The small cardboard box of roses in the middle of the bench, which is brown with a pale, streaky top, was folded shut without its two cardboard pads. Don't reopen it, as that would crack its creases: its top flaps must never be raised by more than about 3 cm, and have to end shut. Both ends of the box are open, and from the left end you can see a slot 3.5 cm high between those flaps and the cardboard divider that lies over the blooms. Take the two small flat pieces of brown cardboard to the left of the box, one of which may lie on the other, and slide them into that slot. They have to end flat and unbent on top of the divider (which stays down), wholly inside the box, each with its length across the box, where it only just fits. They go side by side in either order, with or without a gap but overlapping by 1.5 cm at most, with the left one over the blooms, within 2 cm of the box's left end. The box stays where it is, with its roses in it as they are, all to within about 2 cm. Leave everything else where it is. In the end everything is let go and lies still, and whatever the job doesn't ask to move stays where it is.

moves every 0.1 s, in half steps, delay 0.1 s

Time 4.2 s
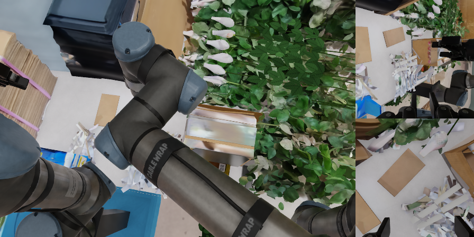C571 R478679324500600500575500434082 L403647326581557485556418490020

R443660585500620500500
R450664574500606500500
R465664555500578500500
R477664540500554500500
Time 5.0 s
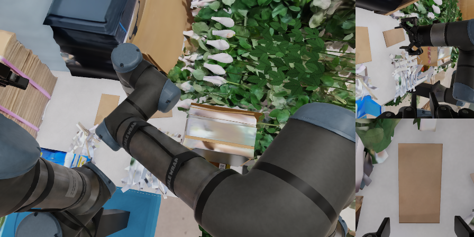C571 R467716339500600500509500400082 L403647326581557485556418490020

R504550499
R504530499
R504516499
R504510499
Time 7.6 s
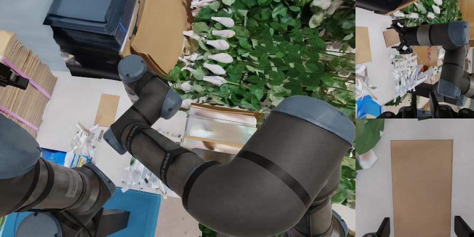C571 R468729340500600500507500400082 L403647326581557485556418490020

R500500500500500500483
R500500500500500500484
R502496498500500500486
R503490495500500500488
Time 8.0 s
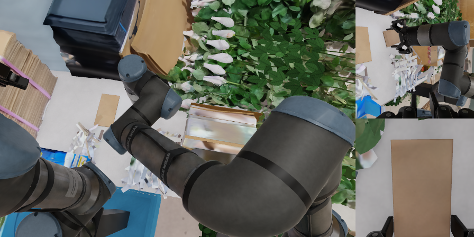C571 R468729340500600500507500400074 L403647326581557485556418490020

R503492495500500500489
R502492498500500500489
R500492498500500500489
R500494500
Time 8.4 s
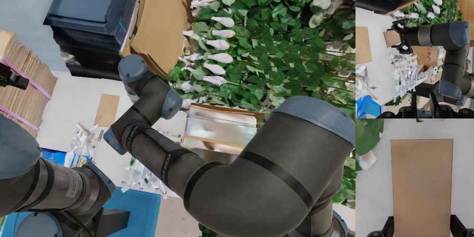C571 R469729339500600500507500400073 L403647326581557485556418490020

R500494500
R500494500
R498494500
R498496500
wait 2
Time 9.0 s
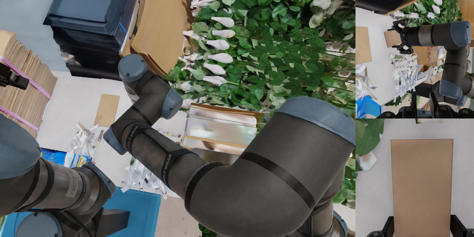C571 R469728339500600500507500400073 L403647326581557485556418490020

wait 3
R500494500500500502490
R498488500501500506490
R490464499503500518490
R483444496504500532490
R474420486506494531490 L518508497
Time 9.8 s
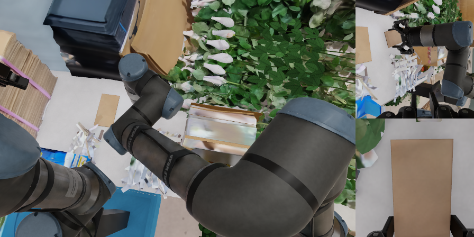C571 R468726339497600500507501400073 L403647326581557485556418490020

R466402474506488529490 L536518495
R472380461507470519490 L581538489
R479364452510454511490 L619556481
R493368438513428504490 L650572477
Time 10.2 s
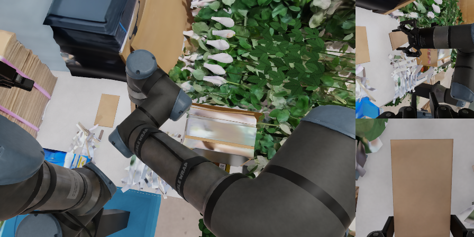C571 R465717338486599503509504401073 L405649326581557485556418490020

R506376430516408500490 L672582472
R521394420518390497490 L682588472500498498500
R530410415520378497490 L688590472499498494500
R552432410522374497490 L684594474497498482500
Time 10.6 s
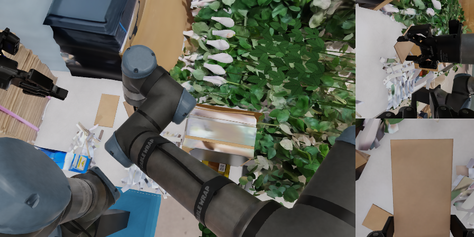C571 R464701330483598503539510408074 L423657323581557485556418490020

R570450405522376497490 L681598479496498470500
R588466405522380495490 L675602483494500456500
R601478403520386495490 L672604486491500447500
R592488418516406496490 L664602489490500443500
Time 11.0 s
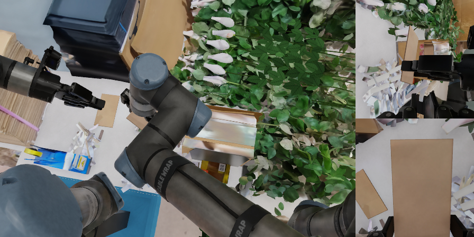C571 R472692318482598503583517446074 L448670321587548485547412492020

R580494434514424496490 L658600490490500441500
R554498456508450499490 L628580492491498453500
R535500473506470499490 L600562494493498463500
R518502485502484500490 L564540495495498477500
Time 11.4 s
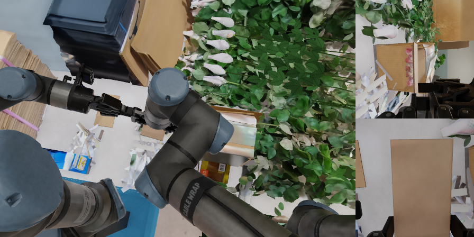C571 R481691310483598503596518478074 L467682320595526483525403495020

R509502493502492500490 L538524497496500486500
R506502497 L520512499499500492500
R504502497 L510506499
L504502499
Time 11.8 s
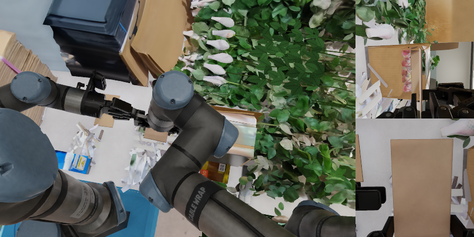C571 R483690309483598503597518483073 L473685319597518483518402497020

hold
hold
hold
hold
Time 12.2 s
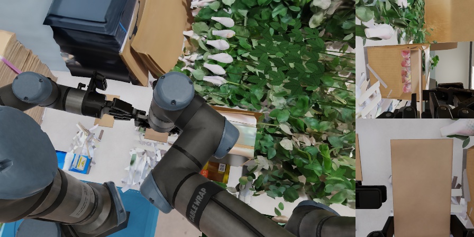C571 R483691308483598503597518484073 L473686319597517483517401497020

hold
L510502499
L522506497
L534508495
L541508492
L533506493
L523504495
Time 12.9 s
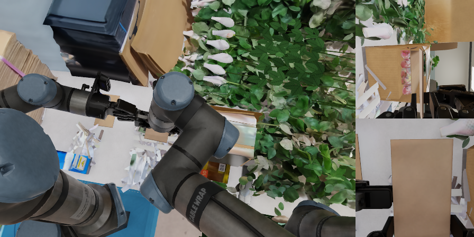C571 R483691308483598503597518483073 L476686319597517483517401497020

L514502498500500500480
L506500499500500500480
L502500500500500500480
hold
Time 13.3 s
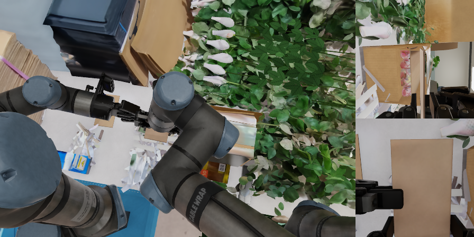C571 R483691308483598503597518483073 L479687318597517483517401497015

L498500500500500502491
hold
hold
hold
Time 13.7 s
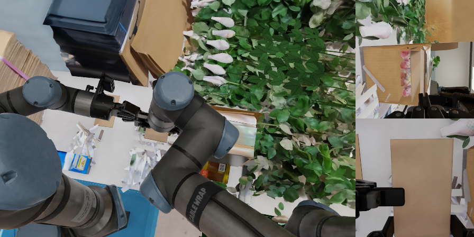C571 R483691308483598503597518483073 L479687318597517483517401497002

hold
hold
hold
hold
L498500502
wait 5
R502500500500500500514
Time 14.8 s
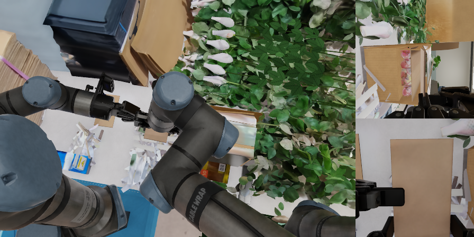C571 R483691308482598503597518483074 L479687318597518483518402497002

R502500500500500500509
R502500500500500500509
R500500500500500500509
R504486499
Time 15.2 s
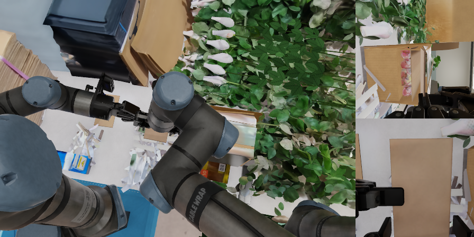C571 R483691308483598503597518483081 L479687318597518483518402497002

R506470499
R521432493499500494500 L502500500
R533396491499500490500 L504502499
R554370482497500480500 L516506498
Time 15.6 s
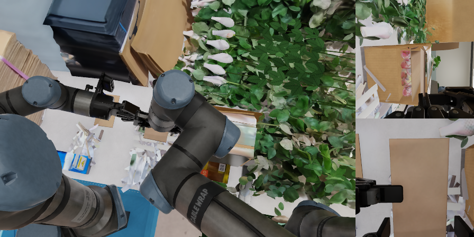C571 R484688308483599503597517483082 L479687318597518483518402497002

R571352476496500474500 L527510494
R573362474496500472500 L541516492
R569378472496500474500 L553520489
R552412479497500480500 L549520489
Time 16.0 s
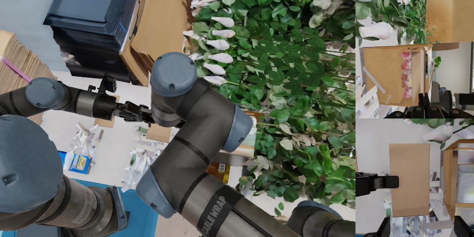C571 R490674306491600501598509483082 L481688318597518483517402497002

R534442485498500486500 L543518490
R519466493499500492500 L531512492
R510482497 L520508495
R504490499 L512504496
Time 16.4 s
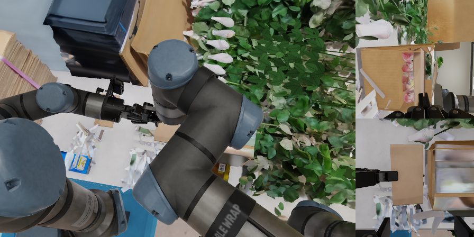C571 R496664303500600500599500483082 L486690317597518483517402497002

R502492500 L506502497
R500494500 L504502497
hold
hold
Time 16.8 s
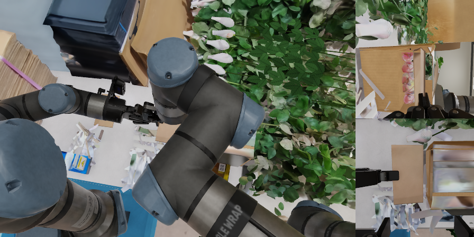C571 R496663303500600500599500483082 L487690317597518483517402497002

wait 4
L502502500
L506504499
L514506496
L520510495
L523512495
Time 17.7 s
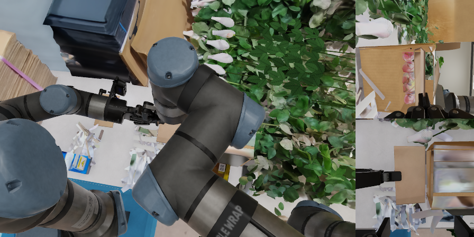C571 R496663303500600500599500483082 L488691316597518483517402497002

L527512494
L533512493
L539510492
L549510491
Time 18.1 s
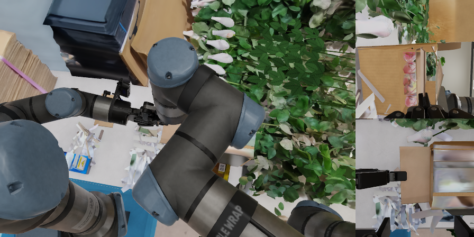C571 R496663303500600500599500483082 L491692316597518483517402497002

L557508490
L561508489
L565506489
L553504491
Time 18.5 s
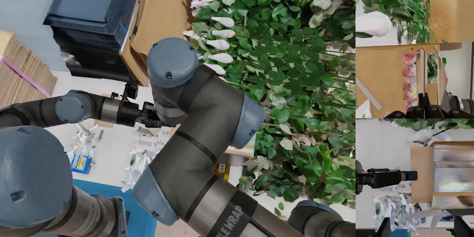C571 R496663303500600500599500483082 L498693314597518483518402497002

L541504492
L525502494
L514502498
L508500499
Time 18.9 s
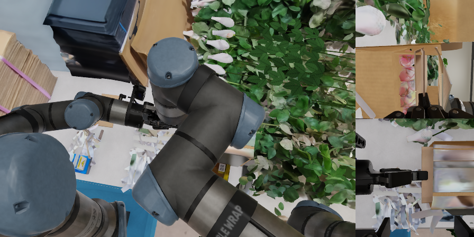C571 R496663303500600500599500483082 L503694313597518483518402497002

hold
hold
hold
hold
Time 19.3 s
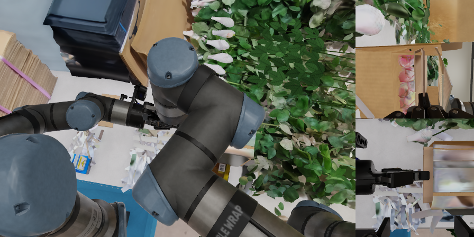C571 R496663303500600500599500483082 L504694313597518483517402497002

hold
L498500500500500500515
L498500500500500500515
L498500500500500500515
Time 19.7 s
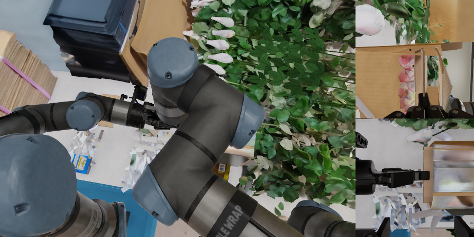C571 R496663303500600500599500483082 L504694313597518483517402497002

L498500500500500500515
L498500500500500500505
hold
hold
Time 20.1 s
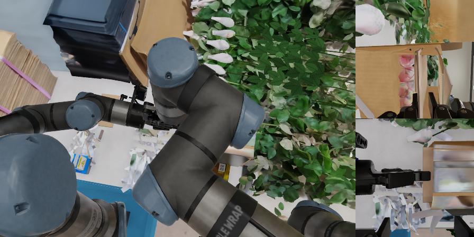C571 R496663303500600500599500483082 L504694313597518483517402497017

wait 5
L502502500
hold
L500508500
L498514500
L480516503
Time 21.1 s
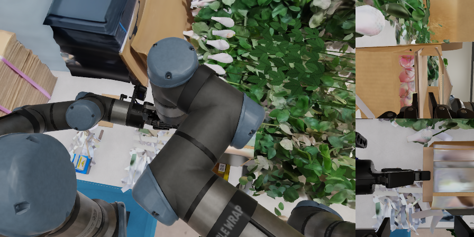C571 R496663303500600500599500483082 L504694313597518483517402497017

L466518503
L456520504
L454520506
L470520504
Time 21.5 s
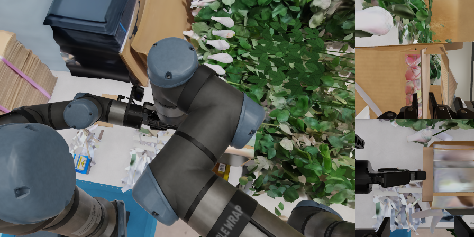C571 R496663303500600500599500483082 L501696314597518483517402497017

L484518502
L506512497
L520508495
L531504494
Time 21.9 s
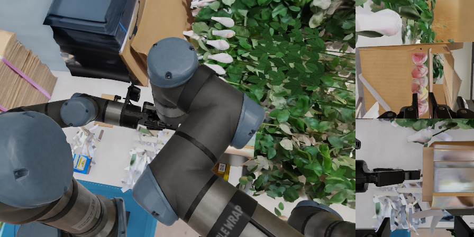C571 R496663303500600500599500483082 L498698314597518483517402497017

L537500491
L533498491
L529498492
L520498495
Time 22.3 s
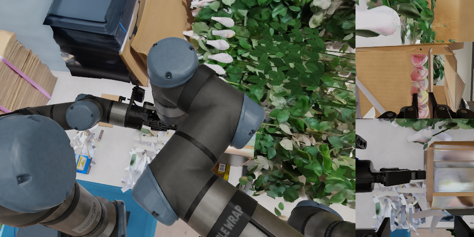C571 R496663303500600500599500483082 L502699314597518483518402497017

L514498496
L508498497
L504500497
hold
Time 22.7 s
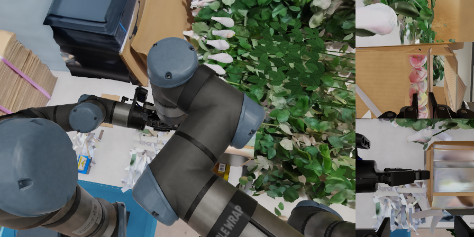C571 R496663303500600500599500483082 L504698313597518483517402497017

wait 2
L506500499
L510500499
L518500497
L524500497
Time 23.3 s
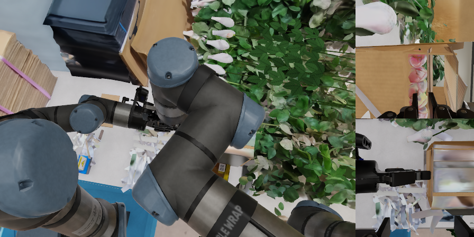C571 R496663303500600500599500483082 L505698313597518483517402497017

L520500497
L516500498
L510502499
L504502499
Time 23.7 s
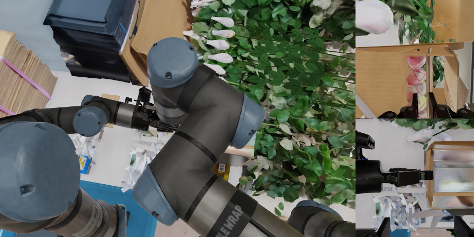C571 R496663303500600500599500483082 L507698313597518483517402497017

hold
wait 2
L494500501
L490498501
L464490505500500502500
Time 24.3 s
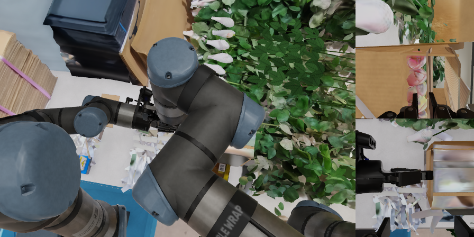C571 R496663303500600500599500483082 L508698312597518483517402497017

L439482511501500506500
L395454517504500516500
L359430520506500525500
R498502500 L327406522507500537500
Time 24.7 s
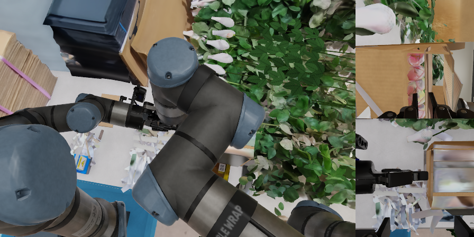C571 R496663303500600500599500483082 L501696313597520483520402497017

R496504501 L305388521508500545500
R471522512 L291378521509500551500
R447540524 L285372520509500553500
R405568540 L281368521510500555500
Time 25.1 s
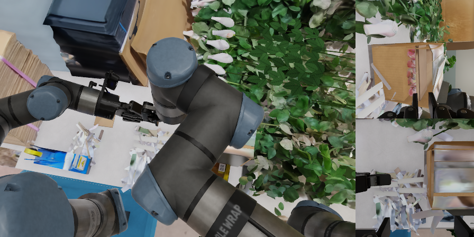C571 R495664304500600500599500483082 L479684317592537484536407494017

R372588554 L280364519510500557500
R347606564500498500500 L285358520511500561500
R332618570 L287352522511500565500
R324624571500496500500 L291346523512500569500
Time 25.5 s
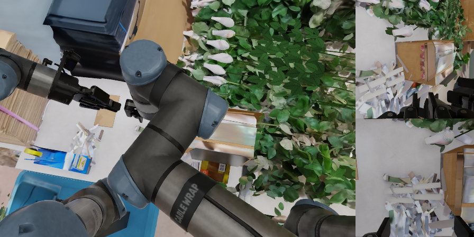C571 R482673310500600500599500483082 L453669320580558486557418490017

R321628574 L293340525512498573500
R321628574 L297340524513498575500
R319630574 L301338524513498575500
R321630574500496500500 L331362520511498563500
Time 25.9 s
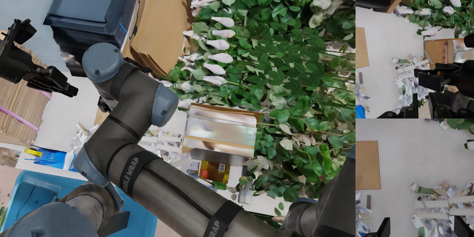C571 R463686317500600500599500485082 L431653323563577489575436487017

R321630574 L359384518509500553500
R343638564 L405420511507500535500
R366646555 L440450506503500522500
R408648537 L468472502502500512500
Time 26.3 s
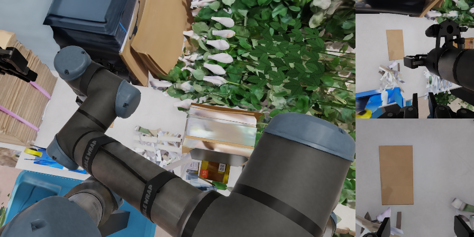C571 R440703327500600500599500486082 L411636326541591493590459484017

R443650522 L484486500501500506500
R467624511 L492492499
R484600504 L496496499
R492568501 L498496498
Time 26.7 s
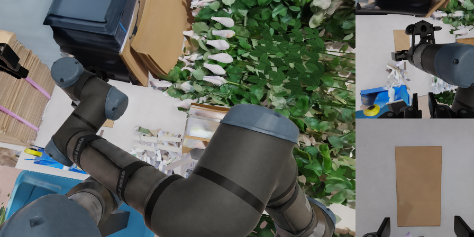C571 R431718331500600500599500486082 L408634326537592493591462484017

R498544500
R500526500
R500514498
R500508498
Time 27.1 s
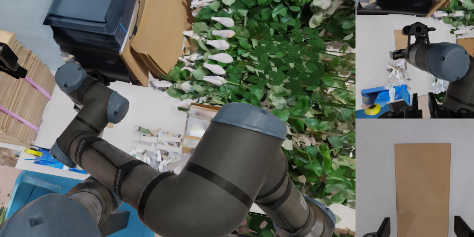C571 R430726331500600500599500486082 L408634326537593493591462484017

R500504498
hold
hold
hold
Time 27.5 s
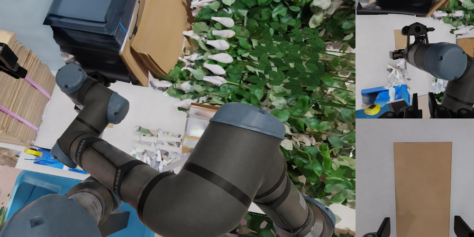C571 R430727331500600500599500486082 L408633326537593493591462484017

hold
R502504502
R502508502
R504514501
R505516503
R503514504
R503512504
R503508504
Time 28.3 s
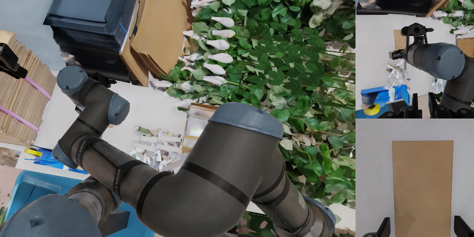C571 R431729331500600500599500486082 L408633326537593493591462484017

R502504502
hold
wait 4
R500500500500500502492
R500500500500500502492
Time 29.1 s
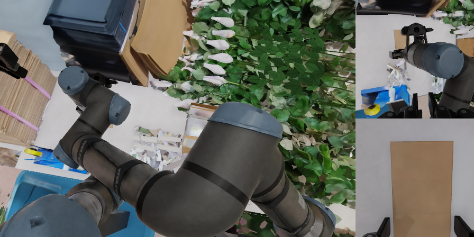C571 R431730331500600500599500486082 L408633326537593493591462484017

R500500500500500500480
R498498498500500500480
R500500498500500500486
R501496496500500500488
